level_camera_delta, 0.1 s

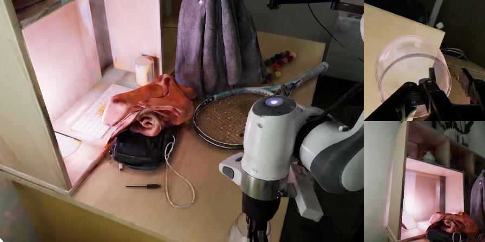R 154 680 383, -2 98 -20, -7 -20 -98, 37. Camera 761, 0 65 76, 100 0 0

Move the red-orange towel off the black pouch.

R501500501499499500499
